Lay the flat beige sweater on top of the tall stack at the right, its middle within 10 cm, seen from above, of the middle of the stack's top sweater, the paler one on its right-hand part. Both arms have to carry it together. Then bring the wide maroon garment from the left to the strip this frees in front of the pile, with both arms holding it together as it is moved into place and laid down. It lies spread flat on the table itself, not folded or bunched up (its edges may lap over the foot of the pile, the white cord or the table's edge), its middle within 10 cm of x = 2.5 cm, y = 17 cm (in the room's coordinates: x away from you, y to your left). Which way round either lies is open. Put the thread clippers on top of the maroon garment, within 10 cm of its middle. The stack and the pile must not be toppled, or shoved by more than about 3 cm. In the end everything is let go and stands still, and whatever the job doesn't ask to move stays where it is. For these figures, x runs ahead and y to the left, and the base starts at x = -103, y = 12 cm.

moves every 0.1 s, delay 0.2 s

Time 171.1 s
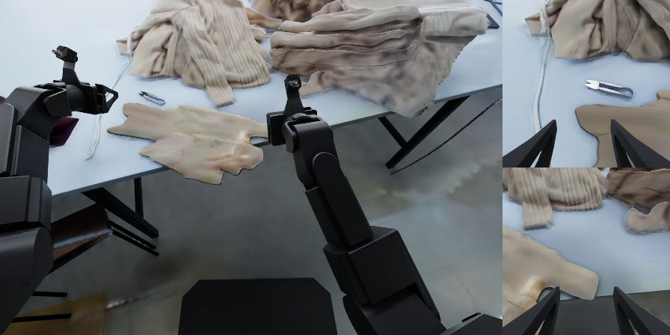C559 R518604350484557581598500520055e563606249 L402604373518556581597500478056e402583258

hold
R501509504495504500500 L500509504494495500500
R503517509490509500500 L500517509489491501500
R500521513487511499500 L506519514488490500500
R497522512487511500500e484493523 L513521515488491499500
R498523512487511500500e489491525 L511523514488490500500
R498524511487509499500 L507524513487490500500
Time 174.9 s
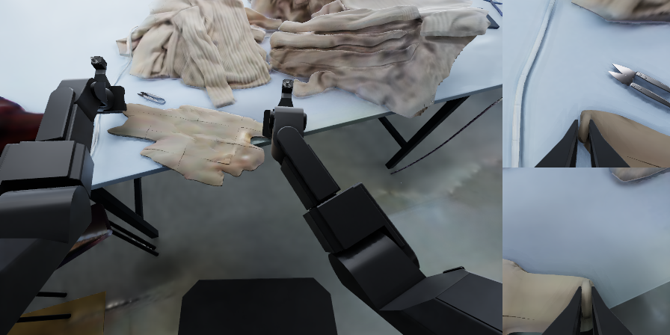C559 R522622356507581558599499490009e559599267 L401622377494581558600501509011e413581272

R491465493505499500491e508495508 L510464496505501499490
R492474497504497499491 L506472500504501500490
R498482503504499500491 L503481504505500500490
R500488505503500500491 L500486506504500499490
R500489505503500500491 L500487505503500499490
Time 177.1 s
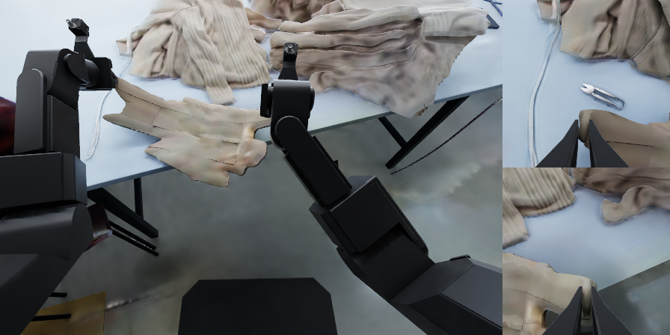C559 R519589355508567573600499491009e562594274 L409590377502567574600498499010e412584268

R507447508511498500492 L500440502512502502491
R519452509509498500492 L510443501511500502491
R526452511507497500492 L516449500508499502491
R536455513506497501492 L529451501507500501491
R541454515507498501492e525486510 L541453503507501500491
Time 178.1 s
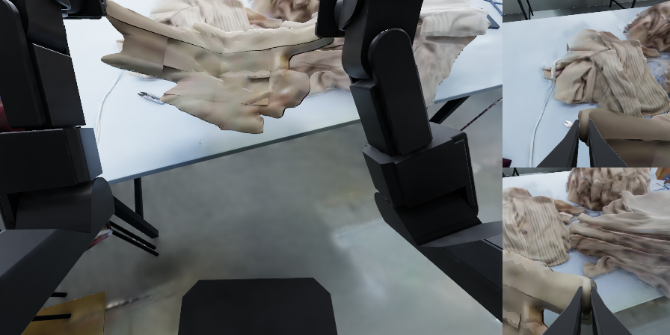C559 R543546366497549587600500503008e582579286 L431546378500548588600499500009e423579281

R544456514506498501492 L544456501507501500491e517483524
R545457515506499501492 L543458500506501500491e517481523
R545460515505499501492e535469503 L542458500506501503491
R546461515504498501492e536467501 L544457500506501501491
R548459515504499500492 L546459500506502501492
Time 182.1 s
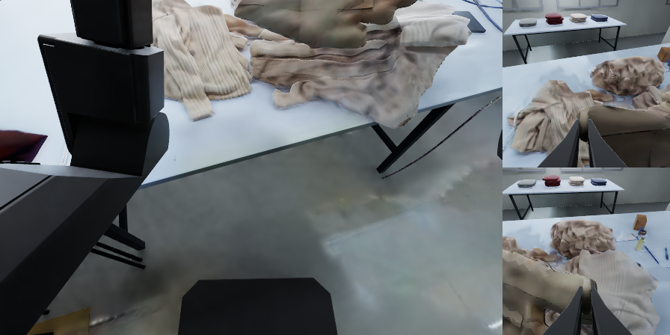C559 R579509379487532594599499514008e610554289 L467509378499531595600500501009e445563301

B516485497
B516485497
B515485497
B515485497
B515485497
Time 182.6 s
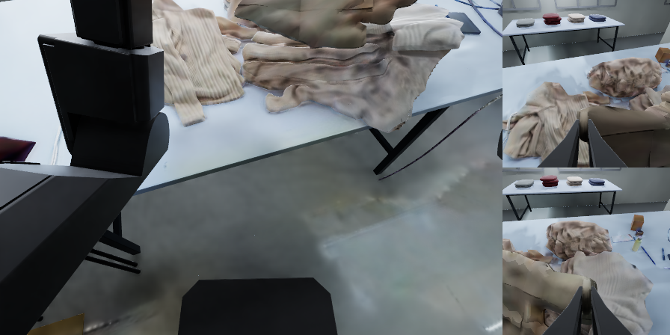C559 R579509379487532594599499514008e610554289 L467509378499531595600500501009e445563301

B515485497
B516485497
B516485497
B516485497
B515485497
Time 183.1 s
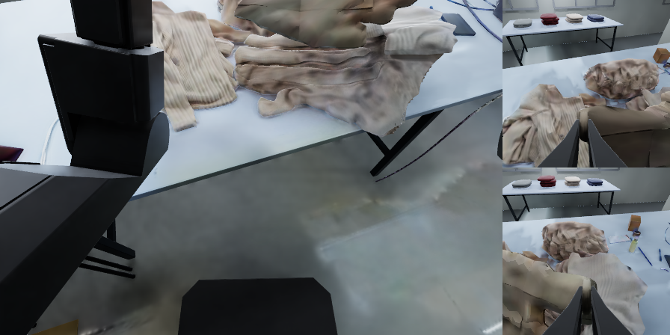C559 R579509379487532594599499514008e610554289 L467509378499531595600500501009e445563301

B515485497
B515485498
B515485498
B515485497
B515485497
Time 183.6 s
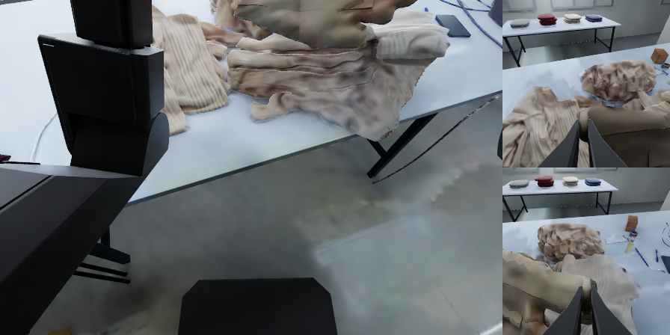C559 R579509379487532594599499514008e610554289 L467509378499531595600500501009e445563301

B516485497
B516486497
B516486497
B515485497
B515485497
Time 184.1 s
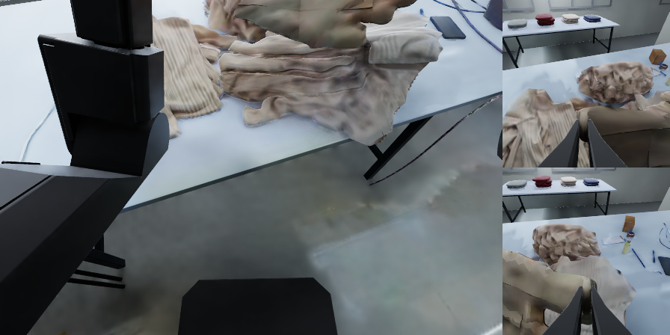C559 R579509379487532594599499514008e610554289 L467509378499531595600500501009e445563301

B515485497
B515485497
B515485497
B515485497
B516485497
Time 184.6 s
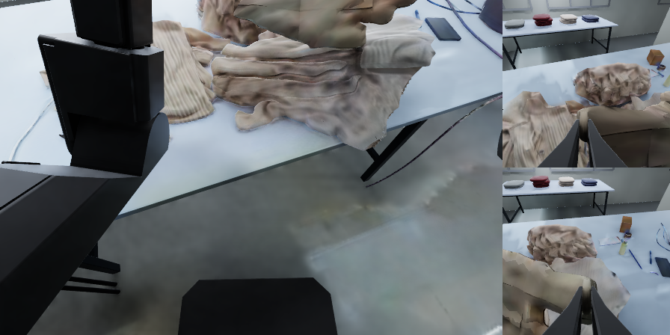C559 R579509379487532594599499514008e610554289 L467509378499531595600500501009e445563301

B516485497
B516485497
B516485497
B515485497
B515485497
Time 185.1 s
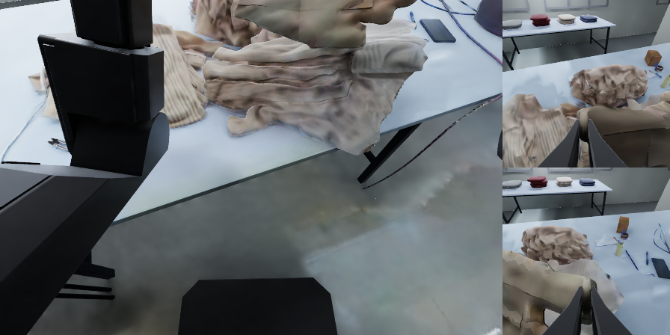C559 R579509379487532594599499514008e610554289 L467509378499531595600500501009e445563301

B515485497
B515485497
B515485497
B516485498
B516486497
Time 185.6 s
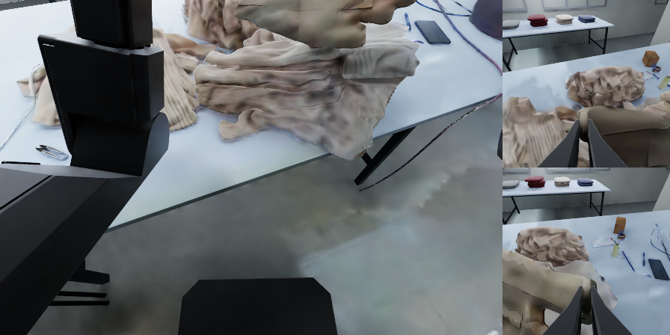C559 R579509379487532594599499514008e609554289 L467509378499531595600500501009e444563301

B516486497
B515485497
B515485497
B515485497
B515485497
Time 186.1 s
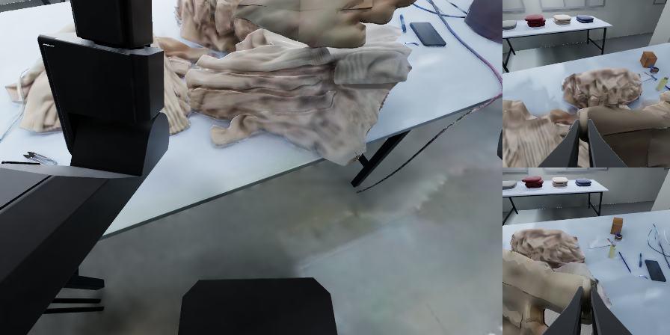C559 R579509379487532594599499514008e610554289 L467509378499531595600500501009e445563302

B516485497
B516485497
B516485497
B515485497
B515485497
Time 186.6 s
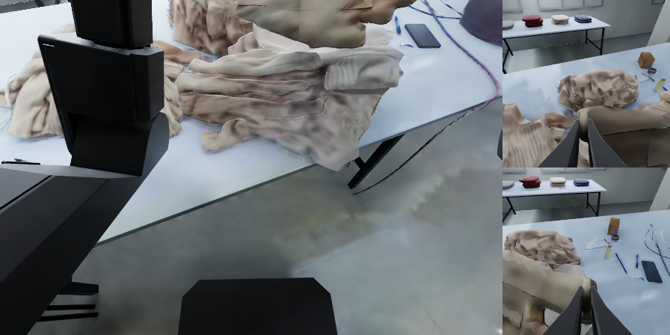C559 R579509379487532594599499514008e610554289 L467509378499531595600500501009e445563301

B515485497
B515485497
B516485497
B516485498
B516485498
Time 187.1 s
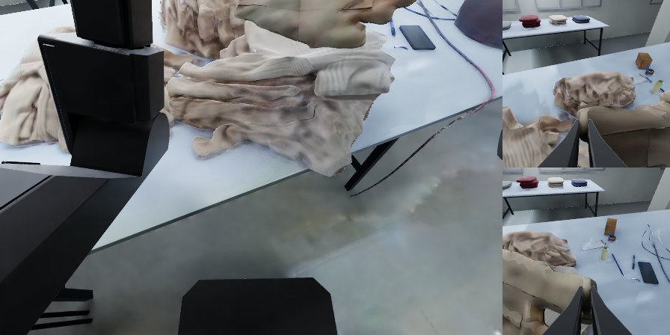C559 R579509379487532594599499514008e610554289 L467509378499531595600500501009e445563301

B516485497
B515485497
B515486497
B515486497
B515486497
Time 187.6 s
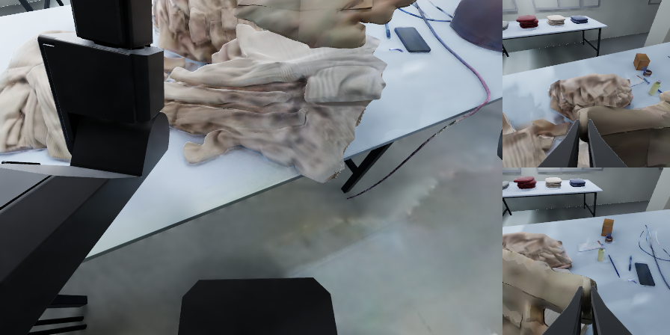C559 R579509379487532594599499514008e609554289 L467509378499531595600500501009e444563301

B515485497
B516485497
B516485497
B516485497
B512489498
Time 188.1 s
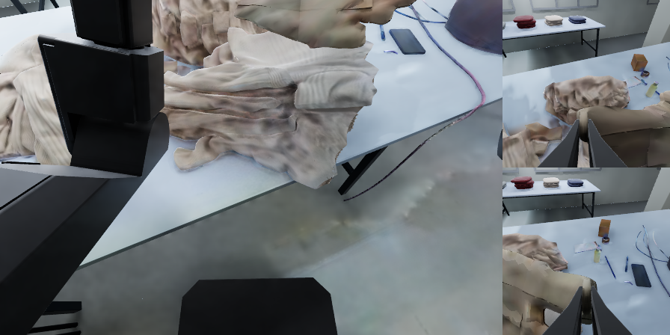C559 R579509379487532594599499514008e609554289 L467509378499531595600500501009e444563301

B508492499
B505495500
hold
hold
hold
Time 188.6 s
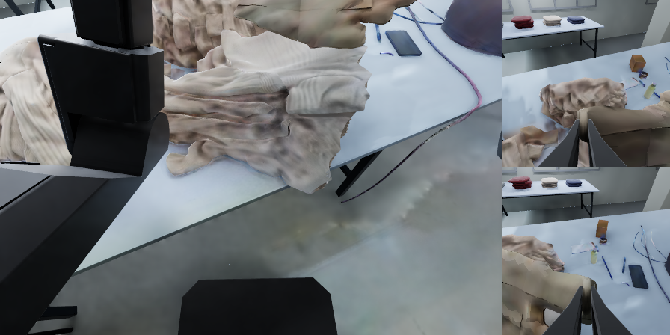C559 R579509379487532594599499514008e609554289 L467509378499531595600500501009e444563301

hold
R501512504495500499492 L500514504495501500492
R501525508490501499492 L500529509490501499492
R501527510490501499492 L499532510490500499492
R500528511490500499492 L500536511489500500492
R501530511489500499492e506492499 L501536511488501500492
R501527510490500499492e507490499 L501532510489501499492
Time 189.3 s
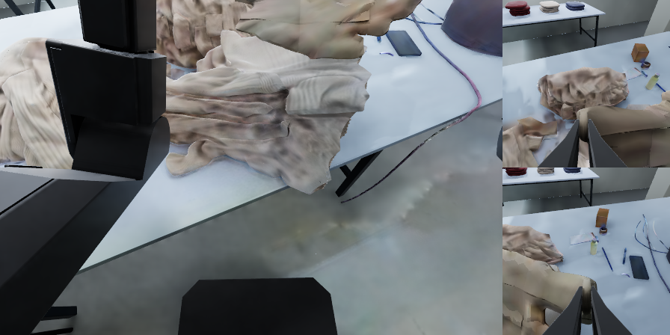C559 R579517382488543590599499513008e609554290 L467518381499541591600500501009e444564301

R506527510491502496492 L500534511490500499492e494502498
R513522511492503498492 L501535513491500500492e493502498
R513519510493502498492 L497532512492500502492
R510519511493502498492e506489501 L499535512492500500492
R507521513493501498492e504488502 L499537513492500500492
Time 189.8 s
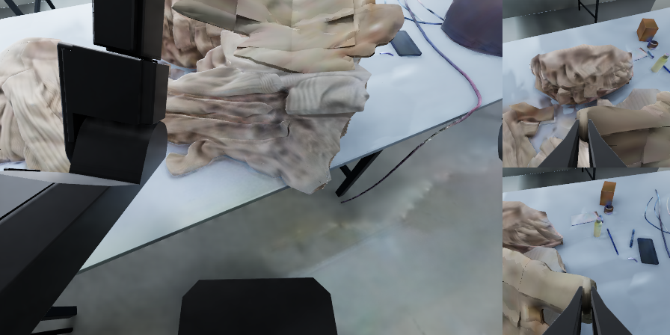C559 R578533387488557581599500514008e609552290 L467533387500555583600499501009e443565300

R511519511494502497492 L499534512492500500492
R514520512494503499492 L499534512492500500492
R511520513494501499492 L500535513493501499492
R509518512495501499492 L500533511493501499492
R506517513495501499492 L499535511492500500492e496498500
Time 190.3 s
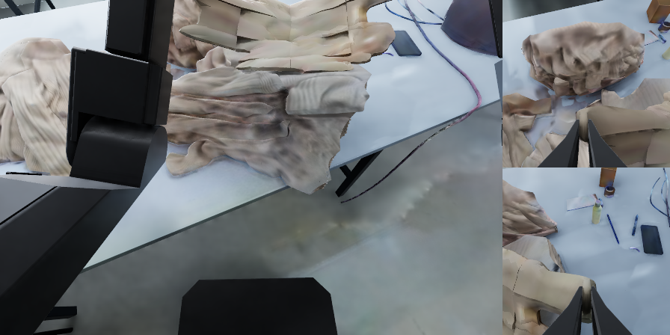C559 R580546393490567574599500514008e608550292 L466549394500564577600500501009e443566299

R504518515495500499492e497488508 L499536513493500500492e496496502
R504515514495501499492e497487508 L496533511493500501492
R506518512495501499492 L498534510493500500492
R505520513495501499492 L499534511494501500492
R504517510495501499492 L501528509494501499492
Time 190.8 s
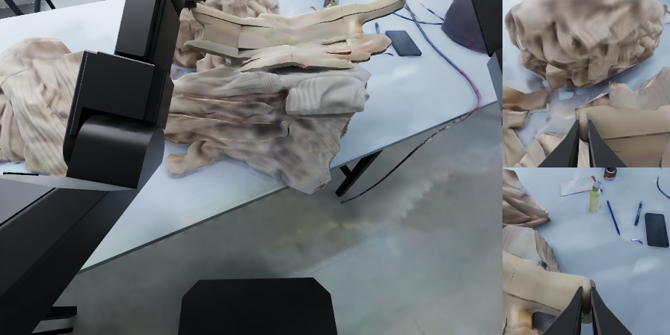C559 R582555398491572569599499514008e607547294 L464564399499571571600500501009e442566299

R503516508496501499492 L501527507494500499492
R502515508497500499492 L503523507496500499492
R501515507496500499492 L504523506496500499492
R501508504 L505514503497501499492
R501505504 L507510503
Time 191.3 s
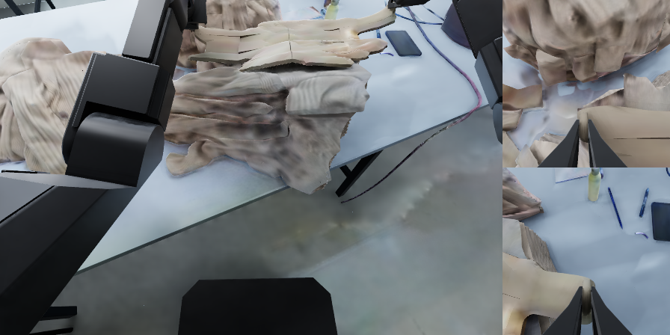C559 R583565402492577563599500513008e604546296 L462578402499576564600501501009e442565299

R502504504499500499492 L508507504499501498492
R502507503 L508509503497501498492
R502504503498501499492 L508508503
R502502503 L508505503
R502501503 L509505502499500498492
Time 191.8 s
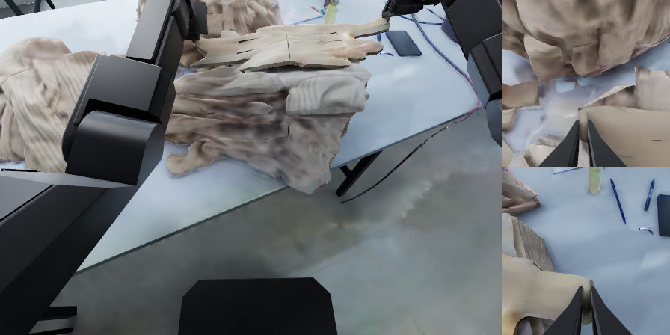C559 R583569403491579561599500513008e603546298 L462584403499579562600501500009e442565300

R503501503 L509505502
R503502503499500499492 L509505502499501499492
R503502502 L509503502
R503498502 L508500502
R503496501 L508497501
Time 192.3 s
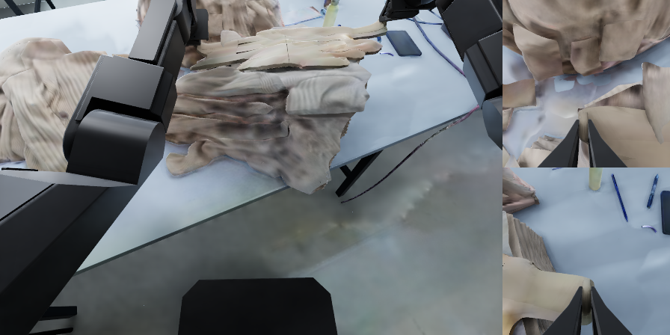C559 R583572403491580559599501514008e602546298 L462588403499580561600501500009e443565300

R503496501 L508496501
R503496501 L508496502
R503496501 L508496501
R503496501 L508496501
R502497501 L507498500
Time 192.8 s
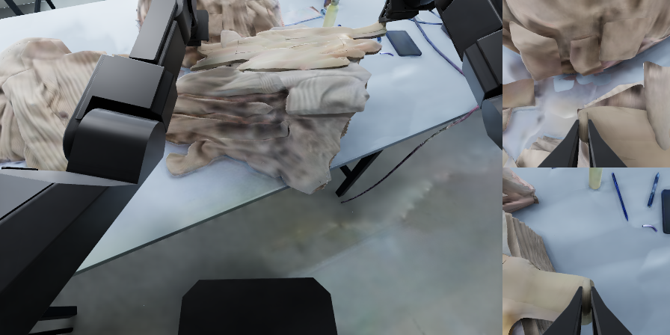C559 R583572404492580559599501513008e602546299 L462587404499580561600501501009e443564300

R502498501 L506499500
L505499500
L504499500
L503499500
L503499500
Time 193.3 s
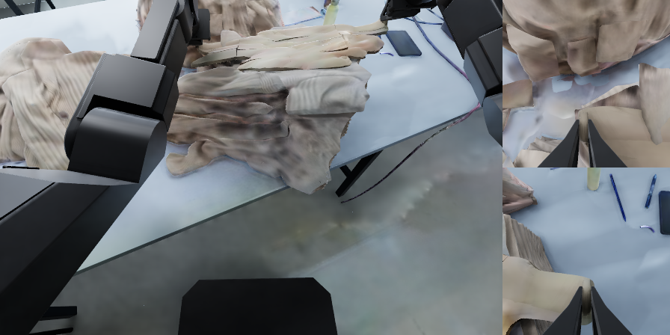C559 R583571404492580559599500513008e602545299 L463587404499580561600500500009e443564300

L502499500
hold
hold
L497500500
L496501500
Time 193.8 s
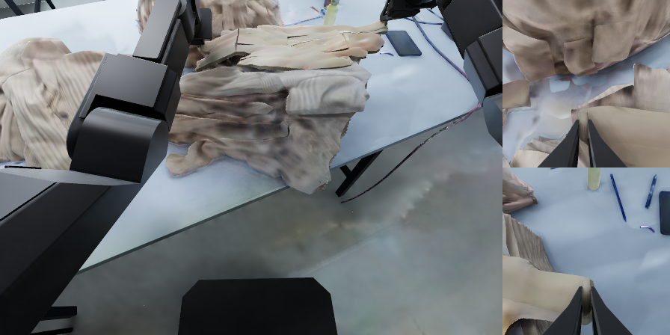C559 R583571404492580559599500513008e602545299 L464587404500579561600500500009e444564300

L496501500
L496501500
L496500500
L496501500
L496501500
L496501500
L497500500
hold
R500500500500500500532 L498500500499499500532
R499500500500500500532 L498501500499499500532
R500500500500500500525 L499499501500500500526
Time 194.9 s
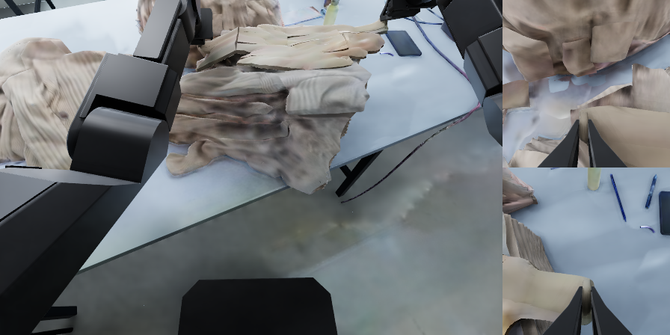C559 R583571404492580559599500513014e602545299 L464587404500579561600500500014e444564301

R500501499500500500506 L499501500500500500507
L498502499
L499502499
L499502499
R503483500502500500508 L496483500502500500508
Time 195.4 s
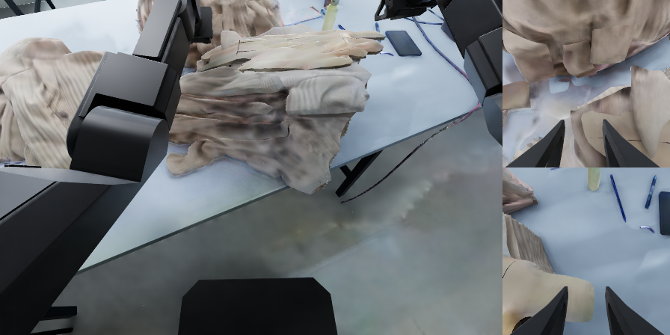C559 R583571404492580559599500513038e602545299 L464586404500579561600500500039e444564301

R506464500504500500508 L492464500505500500508
R506450500507500501512 L487450501508500500512
R509444499509501501508 L484445501510499500508
R496457492509499502507 L478455496509499500507
R482469486508496502500 L473466490507500500500
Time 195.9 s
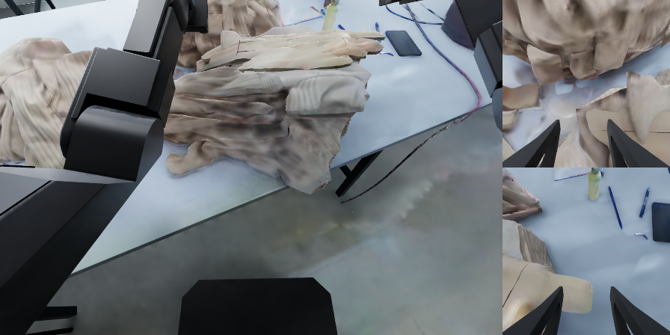C559 R584557404492576564599499514052e603543299 L461575403500577564600500500052e441564300

R484484489506496501500 L479481492505499499500
R483500486504496501500 L478494489503499500500
R479508482502497502500 L479502485502500500500
R471504479503495501500 L470500483503499500500
R468498479505494501500 L466497482503499500500
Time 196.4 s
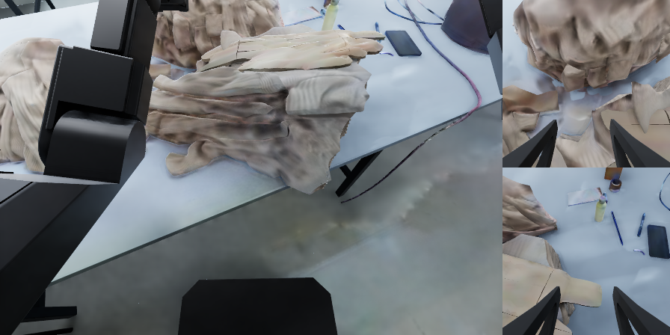C559 R574547398487569571598499519054e605545296 L452566399500572570600500500055e433565297

R466498480506494502500 L468495482504499500500
R465501479505494502500 L470495482504499500500
R478504486502496501500 L481497488
R474502487503496501500 L480497489
R468501484503496502500e497509498 L478496486503500500500
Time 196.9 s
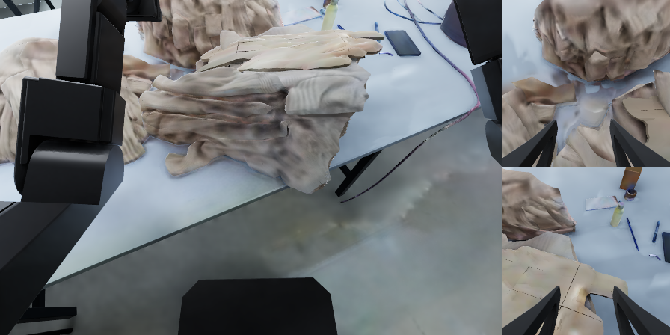C559 R561544389480562576596499526054e605552293 L438566391499570572600500501055e423571289

R461503480504494502500e496511498 L470498483503499500500e474506481
R470505485502494500500 L476500486e478503485
R477507487501496500500 L481497490502498502500
R477507489501496501500 L489496491
R475508488501495501500 L489499490
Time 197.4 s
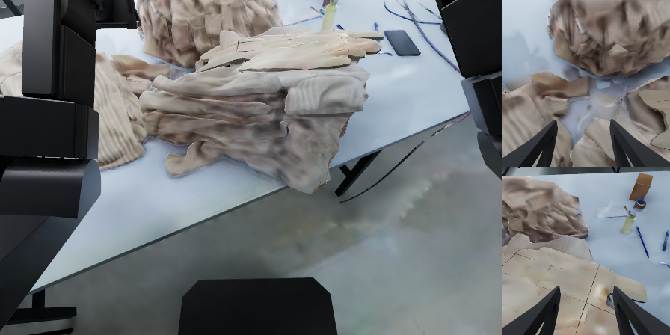C559 R551542384475557578595499531054e604555293 L429565386499568573600500502055e416573284

R479508490500497501500 L486500491502500500500
R484507492500498500500 L487497493
R485507493e499502500 L491498493e487498492
R486509494500497500500e500501499 L493498494e487497493
R488508494500497500500 L490498494501499503500
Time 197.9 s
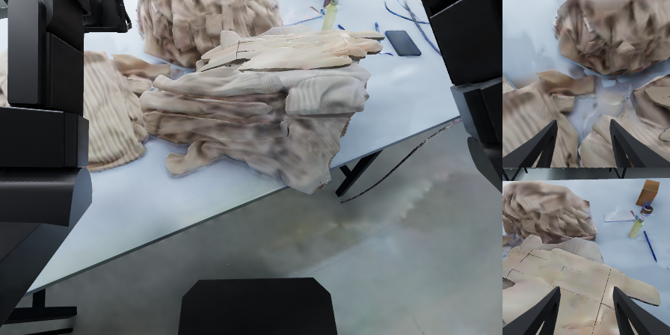C559 R545542381473555579594499533054e603556293 L425565383501567574600497502055e413574281

R491505493 L495500495
R491506493 L498501495
R492508495 L498500496
R494509497 L498499496
R495509498 L499499497
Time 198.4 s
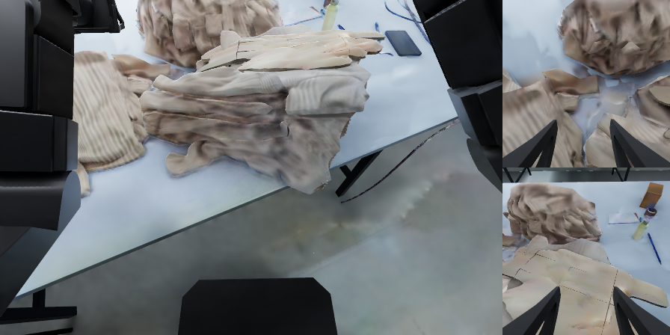C559 R542541379471553579594499535054e603556293 L421565382498567575600499503055e410573279

R495509498 L499500497
R495509498 L499500498
R495507498 L499500498
R497503499
hold
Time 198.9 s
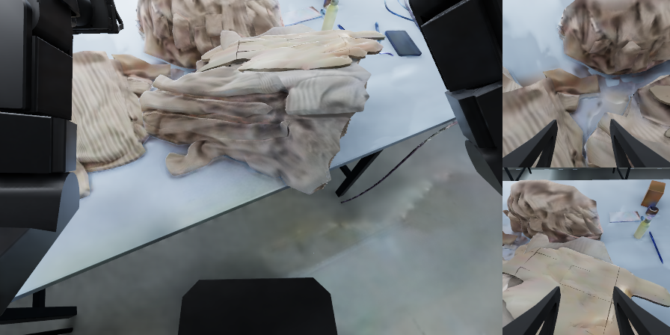C559 R541543378471554579594499535054e602557293 L421565381498566575600500503055e410573279

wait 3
B501505503
B501510506
B500515509
B500519509
B499521511
B499521511
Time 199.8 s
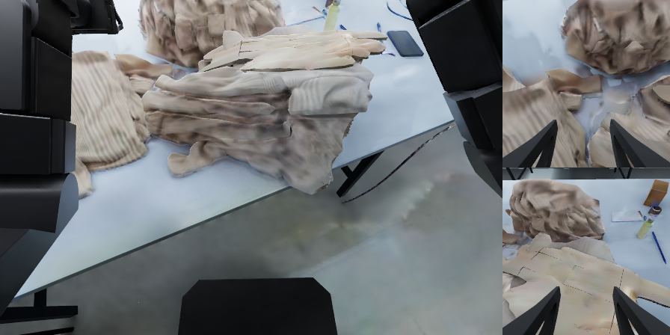C559 R541543378471554579593499536054e602557293 L421565381498566575600500503055e410573278

B499521511
B499521511
B499521511
B499522511
B500522511
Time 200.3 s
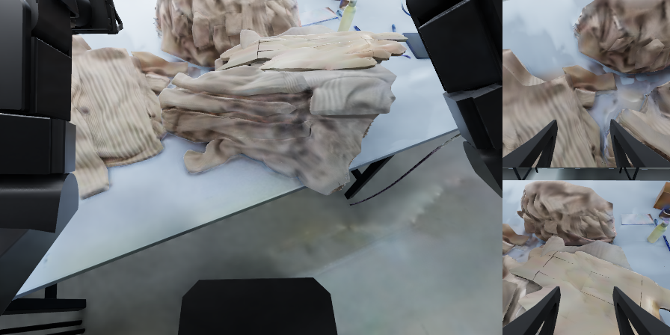C559 R541543378470554579593499536054e602557293 L421565381498566575600500503055e410573278

B500522511
B500521511
B499521511
B499521511
B499521511
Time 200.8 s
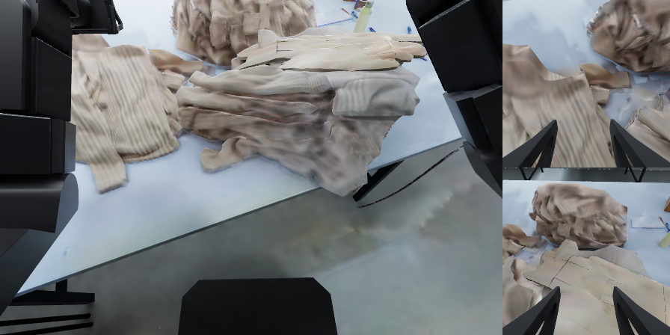C559 R541543378470554579593499536054e602557293 L421565381498566575600500503055e410573278

B499521511
B499522511
B500522511
B500522511
B500521511
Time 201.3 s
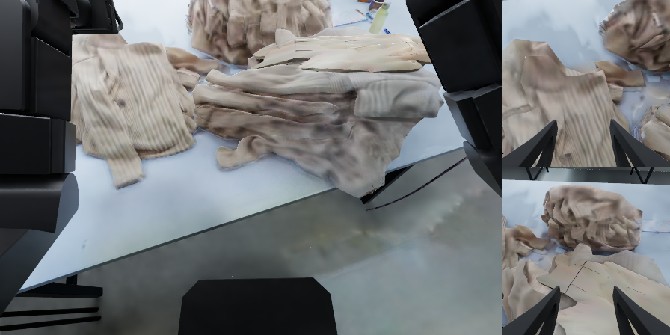C559 R541543378470554579593499536054e602557293 L421565381498566575600500503055e410573278

B499521511
B499521511
B499521511
B499521511
B500521511
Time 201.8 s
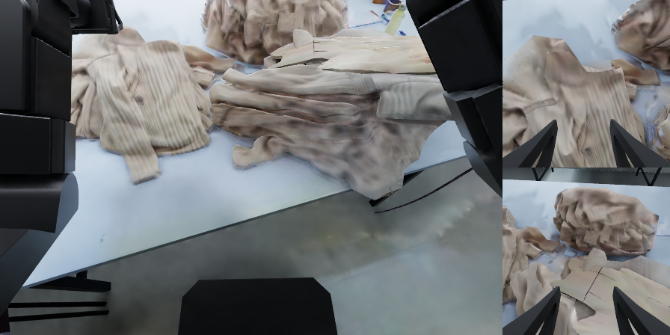C559 R541543378470554579593499536054e602557293 L421565381498566575600500503055e410573278

B500521511
B500521511
B500522511
B499522511
B499522511
